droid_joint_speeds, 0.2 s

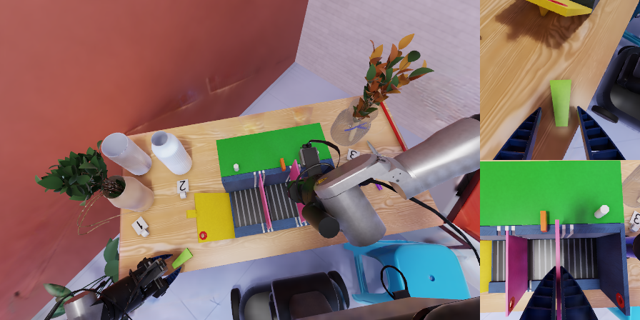R joints -108 -43 95 -124 -68 73 24, 351 -39 233, 42 -2 -91, -3 -100 0, 5. L joints -24 88 -91 -76 -161 43 -113, 207 417 43, 32 -55 -77, -86 -50 0, 49. Camera 199 138 895, 37 -2 -93, -19 -98 -5

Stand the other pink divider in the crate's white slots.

[0.08, 0.06, 0.07, 0.04, 0.11, -0.03, 0.04, 1.00, 0.00, 0.00, 0.00, 0.00, 0.00, 0.00, 0.00, 0.51]
